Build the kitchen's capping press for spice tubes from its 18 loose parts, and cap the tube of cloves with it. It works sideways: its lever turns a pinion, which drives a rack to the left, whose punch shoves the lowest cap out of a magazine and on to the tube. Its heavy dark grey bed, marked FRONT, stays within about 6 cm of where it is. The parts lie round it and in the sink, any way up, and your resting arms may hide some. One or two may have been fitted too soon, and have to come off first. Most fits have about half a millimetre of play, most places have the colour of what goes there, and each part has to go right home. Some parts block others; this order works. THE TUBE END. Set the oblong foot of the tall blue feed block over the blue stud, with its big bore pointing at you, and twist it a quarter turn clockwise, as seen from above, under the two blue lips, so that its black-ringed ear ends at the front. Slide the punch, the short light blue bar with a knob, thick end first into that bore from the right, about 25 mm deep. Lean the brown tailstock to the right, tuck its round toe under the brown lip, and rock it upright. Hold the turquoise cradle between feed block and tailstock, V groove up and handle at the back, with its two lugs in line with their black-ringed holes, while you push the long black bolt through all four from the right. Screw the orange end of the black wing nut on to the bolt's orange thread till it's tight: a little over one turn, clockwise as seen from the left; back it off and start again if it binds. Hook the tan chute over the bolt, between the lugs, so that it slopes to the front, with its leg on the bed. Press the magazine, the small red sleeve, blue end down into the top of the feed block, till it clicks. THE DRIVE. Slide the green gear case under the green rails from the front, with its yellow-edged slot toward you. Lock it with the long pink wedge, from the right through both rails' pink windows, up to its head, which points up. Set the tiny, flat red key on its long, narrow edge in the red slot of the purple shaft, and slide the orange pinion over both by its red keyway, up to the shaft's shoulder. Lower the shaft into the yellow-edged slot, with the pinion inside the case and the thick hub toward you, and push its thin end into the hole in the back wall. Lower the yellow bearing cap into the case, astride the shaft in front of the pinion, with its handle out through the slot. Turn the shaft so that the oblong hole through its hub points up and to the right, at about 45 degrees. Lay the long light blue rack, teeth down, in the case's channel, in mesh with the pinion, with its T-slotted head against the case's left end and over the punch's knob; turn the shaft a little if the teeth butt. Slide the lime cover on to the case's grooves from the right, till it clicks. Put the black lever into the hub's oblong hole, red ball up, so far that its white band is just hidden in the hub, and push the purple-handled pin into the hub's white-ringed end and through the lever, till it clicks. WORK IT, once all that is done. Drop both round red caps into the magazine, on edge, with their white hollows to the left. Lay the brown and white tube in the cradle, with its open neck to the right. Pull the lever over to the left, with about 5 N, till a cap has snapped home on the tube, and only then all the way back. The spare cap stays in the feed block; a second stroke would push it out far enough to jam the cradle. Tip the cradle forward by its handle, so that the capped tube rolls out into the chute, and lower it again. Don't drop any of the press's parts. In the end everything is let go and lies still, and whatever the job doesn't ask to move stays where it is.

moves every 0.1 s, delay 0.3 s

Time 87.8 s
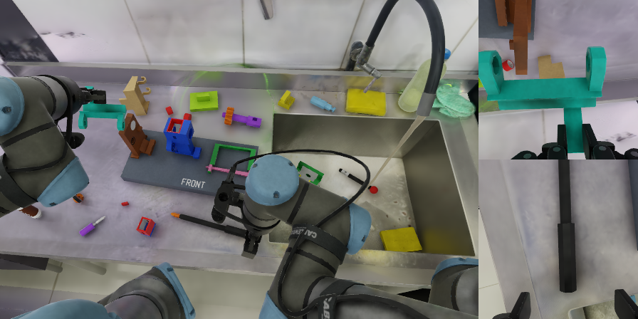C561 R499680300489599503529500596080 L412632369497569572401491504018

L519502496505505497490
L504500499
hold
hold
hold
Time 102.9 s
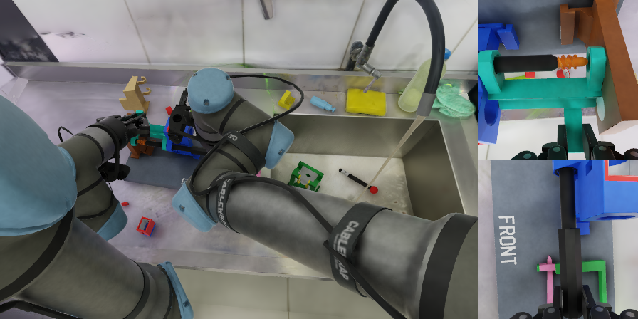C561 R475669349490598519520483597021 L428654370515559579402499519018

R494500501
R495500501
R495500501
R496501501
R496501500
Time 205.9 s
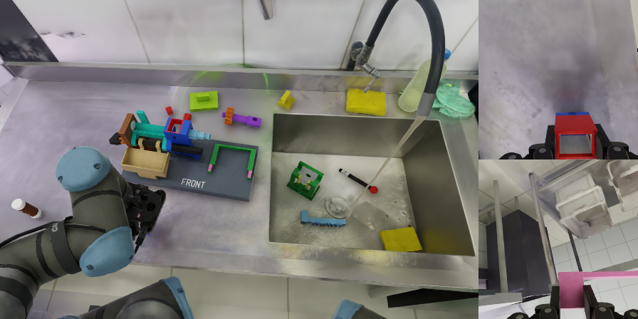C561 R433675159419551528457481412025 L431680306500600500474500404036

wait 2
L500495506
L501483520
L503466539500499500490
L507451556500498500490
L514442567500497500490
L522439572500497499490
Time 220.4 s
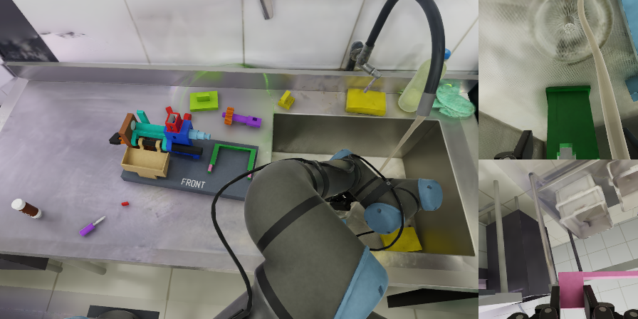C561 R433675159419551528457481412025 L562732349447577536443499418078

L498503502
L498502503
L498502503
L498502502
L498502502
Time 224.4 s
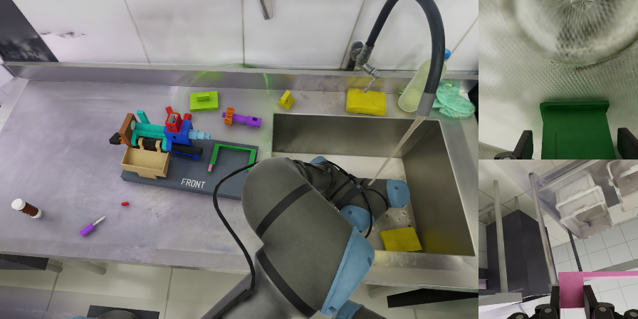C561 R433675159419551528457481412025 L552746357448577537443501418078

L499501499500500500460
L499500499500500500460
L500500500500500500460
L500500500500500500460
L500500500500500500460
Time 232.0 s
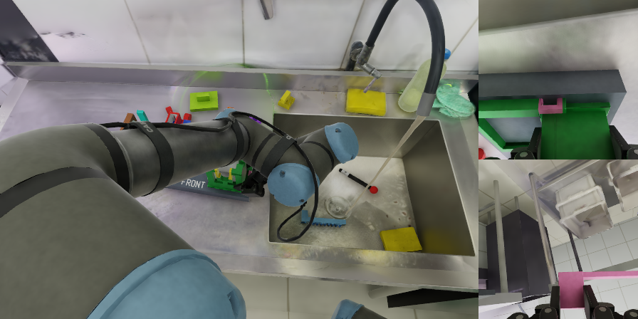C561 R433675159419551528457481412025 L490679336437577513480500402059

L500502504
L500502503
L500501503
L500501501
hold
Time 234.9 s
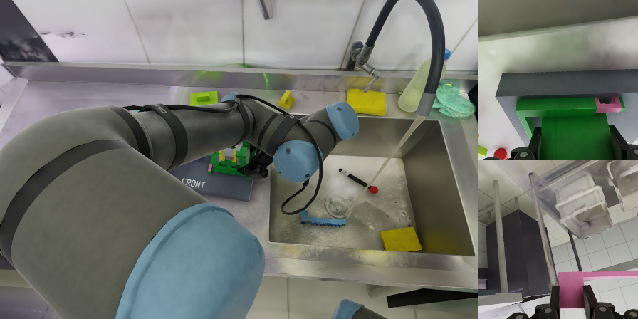C561 R433675159419551528457481412025 L492679349437577512481500402059

L501500504
L500500504
L500500504
L500500503
L501500503
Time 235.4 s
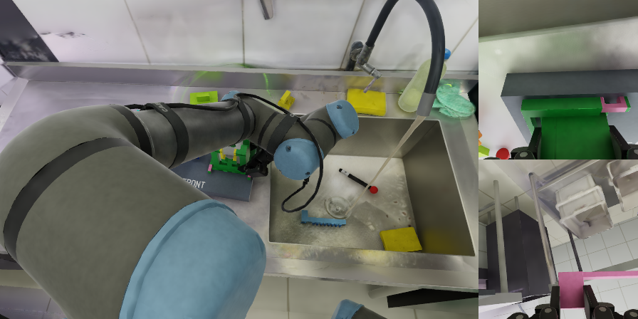C561 R433675159419551528457481412025 L492679350437577512481500402059

L501500503
L500500504
L500500503
L500500502
hold
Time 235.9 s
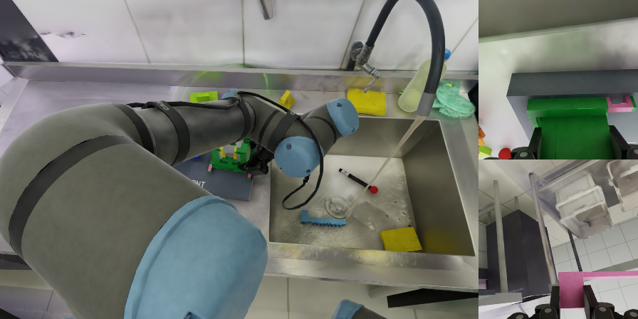C561 R433675159419551528457481412025 L493679351437577512481500402059

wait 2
L500500501501500500516
L500500501501500500516
L500500501501500500516
L500500500500500500512
hold
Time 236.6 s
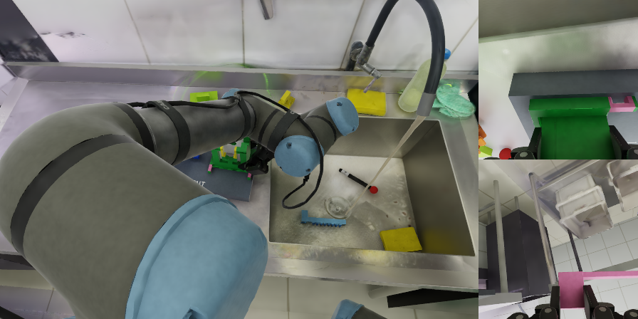C561 R433675159419551528457481412025 L493679351437577513481501402063

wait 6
L504496500
L507491499
L508491499
L508490499
L509488499
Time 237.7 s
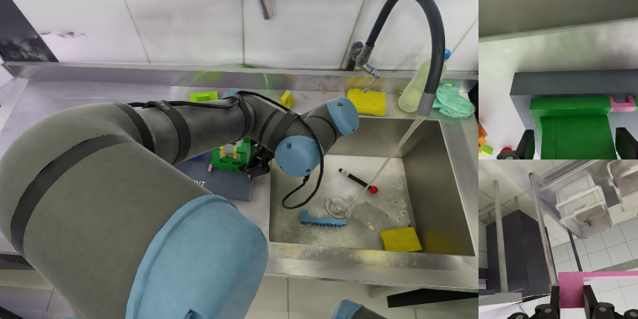C561 R433675159419551528457481412025 L493678351437576513481500402075

L512485499
L512485498
L512485498
L511485498
L508489499
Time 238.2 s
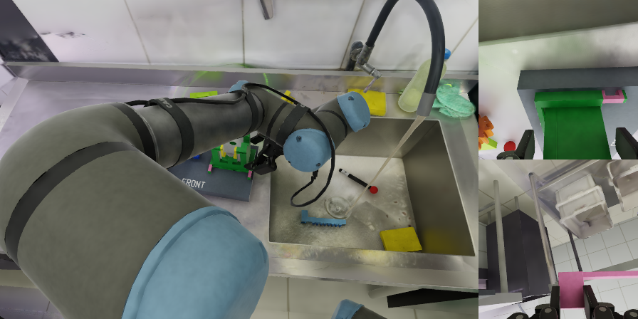C561 R433675159419551528457481412025 L497673350437576513481500402075

L505494500
L502498501
L501498501
hold
hold
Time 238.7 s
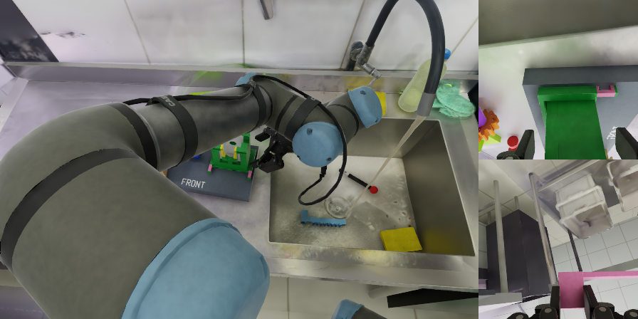C561 R433675159419551528457481412025 L500670350437576513481500402075

L500489490498502500500
L496465464492507500500
L487437428485513501500
L475421400480518502500
L465422390479520502500
L462437400481518502500
L470460431487512501500
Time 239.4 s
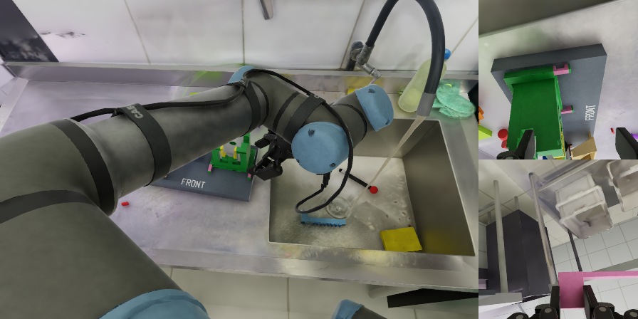C561 R433675159419551528457481412025 L498655334437577510471489405075

L484483467494505501500
L495497492
hold
hold
hold
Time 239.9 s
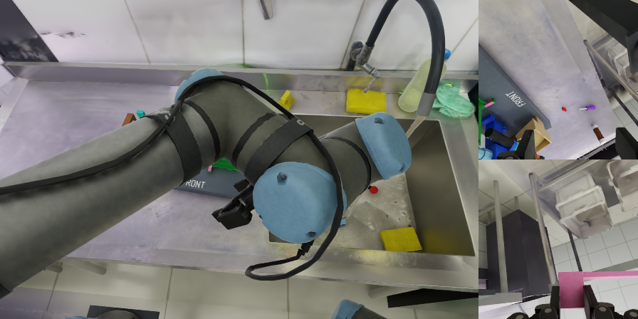C561 R433675159419551528457481412025 L485634302437578506453469417075

L498503500499500500500
L492507500495498501500
L484514500489496501500
L476521499482493500500
L470526497477491498500
L465530494472488496500
L463531491469486492500
L464531488466484488500
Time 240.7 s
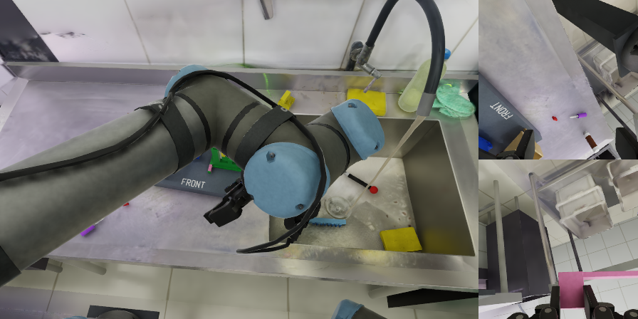C561 R433675159419551528457481412025 L478641301438577487459454422075

L468528485466481483500
L472526484466478478500
L478521485469475473500
L484517489472473468500
L490511494477470464500
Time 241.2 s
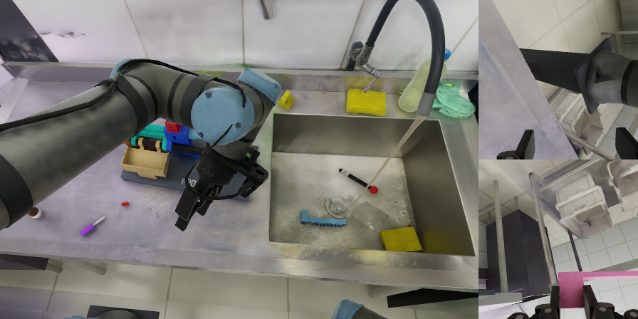C561 R433675159419551528457481412025 L463654296463567435464426444075

L493507501482467462500
L495502509488465462500
L495499518493464463500
L493496526499463465500
L490495531503463468500
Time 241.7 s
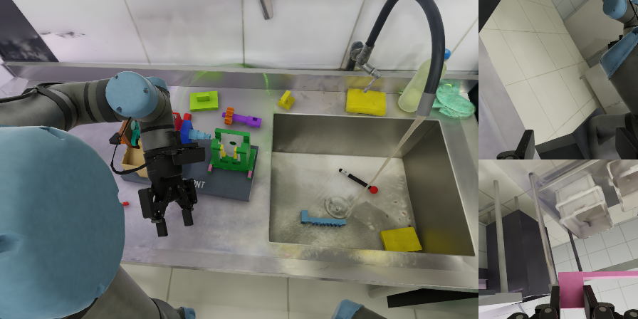C561 R433675159419551528457481412025 L458659294532541415448432448075

L485495534506463472500
L481495535507465476500
L478495534508468481500
L478495530508472485500
L480496524507477489500
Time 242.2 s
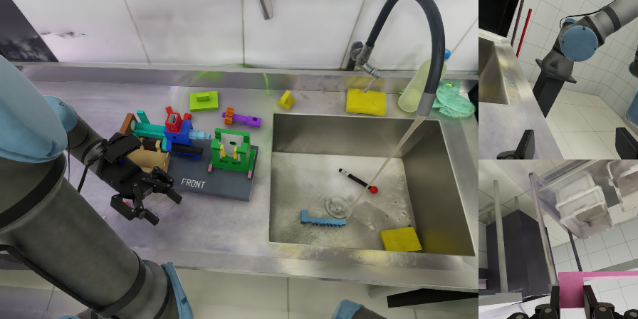C561 R433675159419551528457481412025 L453657308586513451460460418075

L483498518505482492500
L489499511503489495500
L495499505501495498500
hold
hold
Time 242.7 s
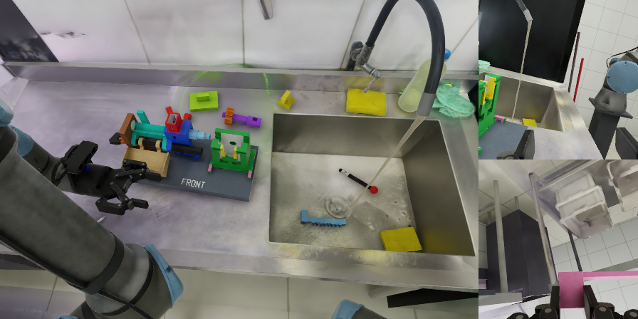C561 R433675159419551528457481412025 L444655318599501484485474405075

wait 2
R499498508500501499490
R499492529499503497490
R500484561498506493490
R506477592496508490490
R516475614495510487490
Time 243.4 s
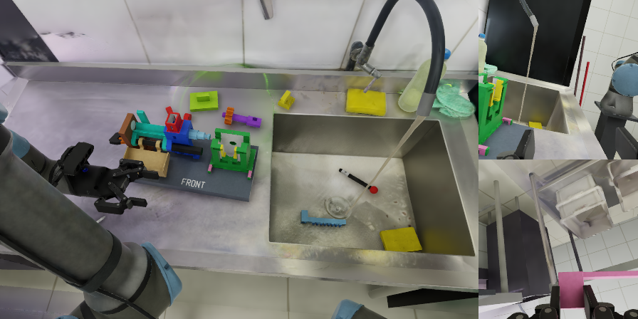C561 R433674162420552529456481412025 L444655319599500485485474405075

R531477627493512486490
R547483630492512486490
R562491625490512488490
R572500611490511489490
R574506593489510491490
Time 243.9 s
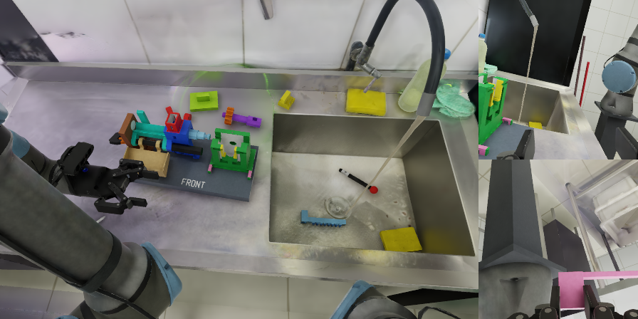C561 R443664212437569535439484422025 L444655319599500485485474405075

R569509572490508492490
R556510551492506495490
R537508529496504497490
R517505513
R504501503
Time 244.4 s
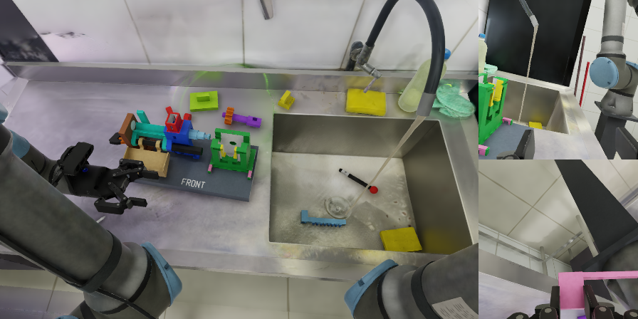C561 R471666249451581532427482434025 L444655319599500485485474405075

hold
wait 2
R501501508500502500490
R505503528503508500490
R512505558506517500490
R524508586509525500490
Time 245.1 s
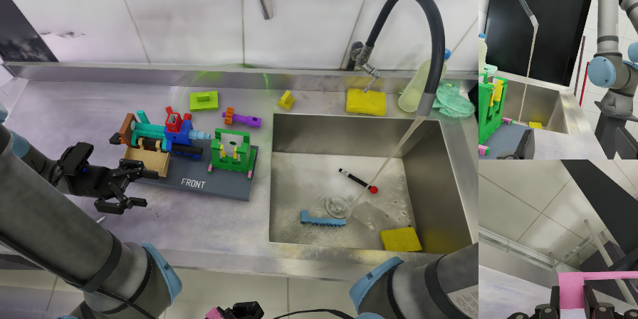C561 R478668255454583531425482436025 L444655319599500485485474405075

R540509606511531499490
R558510614513535498490
R576510613514537497490
R588508603514536496490
R595507588513533495490
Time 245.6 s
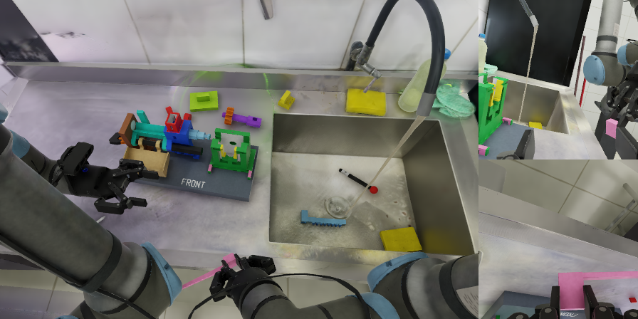C561 R492671292472577557406490467025 L444655319599500485485474405075

R591505568510528495490
R576504547508522496490
R550503527505514497490
R523502511502507498490
R506501503
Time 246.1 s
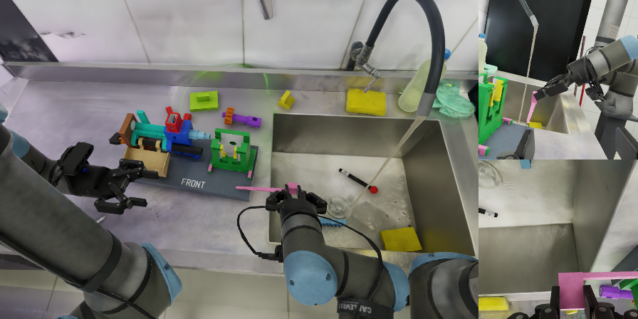C561 R531674329510565575401498514025 L444655319599500485485474405075

hold
hold
hold
hold
R497505500
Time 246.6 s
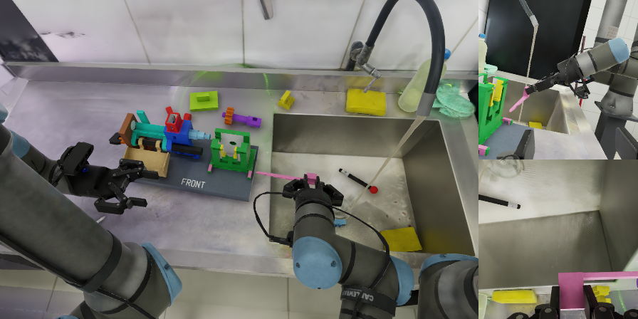C561 R536674332515564576402500520025 L444655319599500485485474405075

R495511500
R496511500
R495509501501499501490
R493507501
R490506501
R489502501
R487500503
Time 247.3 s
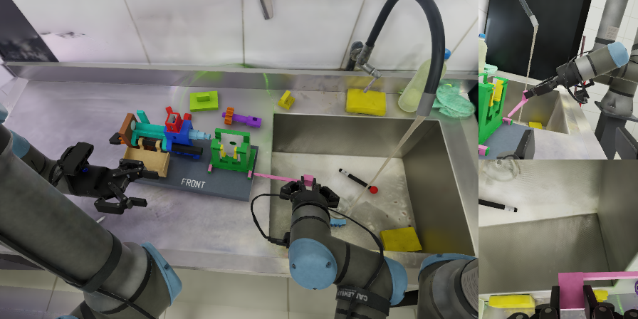C561 R534678333514563576402499519025 L444655319599500485485474405075

R485500503
R488500503
R488500502
R488500503
R484500503
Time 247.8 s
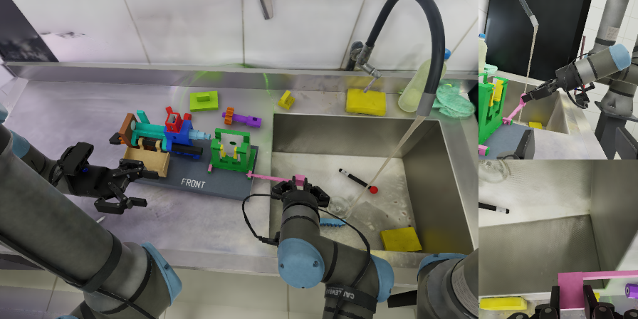C561 R528679334514563576402499519025 L444655319599500485485474405075

R485500503
R484500503
R485500503
R485500503
R486500502
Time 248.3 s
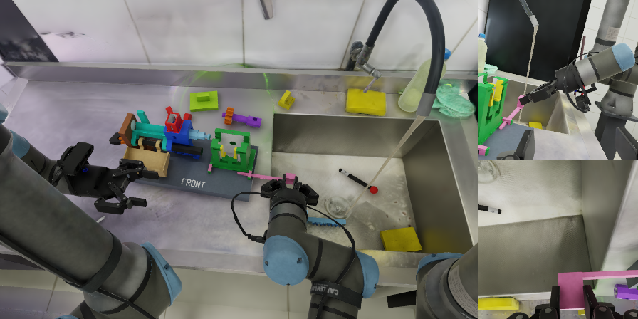C561 R522679335514563576402499519025 L444655319599500485485474405075

R487500502
R489500502
R489500502
R490500502
R491500501
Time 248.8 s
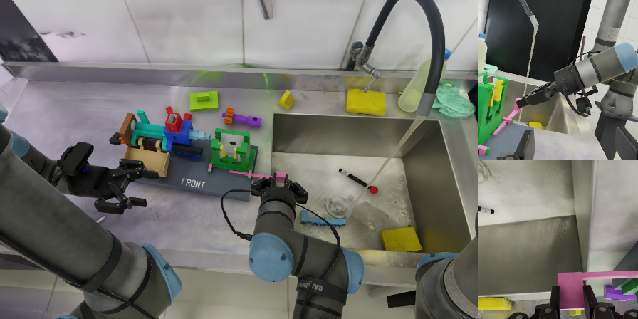C561 R517679336514563576402499519025 L444655319599500485485474405075

R492500501
R493500501
R493500501
R494500501
R494500501
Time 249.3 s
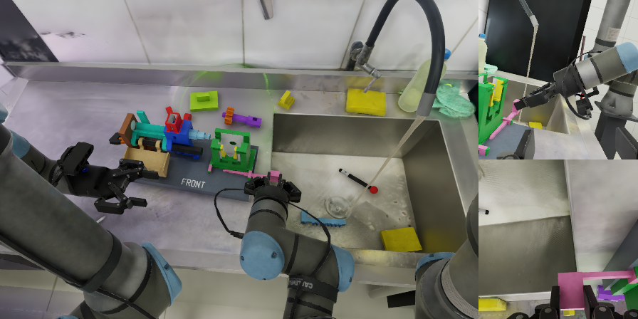C561 R513679337514563576402499519025 L444655319599500485485474405075

R496500501
R496500500
R496500500
R496500500
R497500501
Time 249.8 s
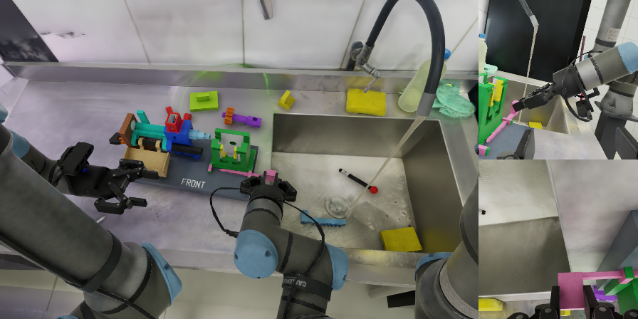C561 R511679337514563576402499519025 L444655319599500485485474405075

R497500501
R497500501
R497499500
R497499500
R497500500
